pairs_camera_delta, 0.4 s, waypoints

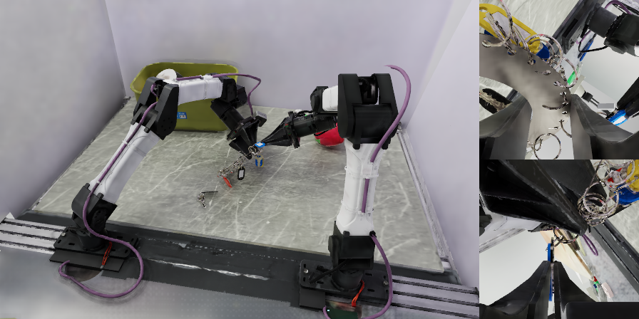R 74 -53 944, -91 25 34, 36 88 32, 3. L 37 -24 984, 66 75 -11, 54 -56 -63, 29. Camera 705, 0 -78 -62

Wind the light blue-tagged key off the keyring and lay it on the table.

R: position x=-15 y=+7 z=-7 rotation rx=-1.0 ry=-2.4 rz=-0.5 grip=-3 | L: position x=-3 y=+7 z=-3 rotation rx=+1.3 ry=-2.4 rz=+3.1 grip=-20
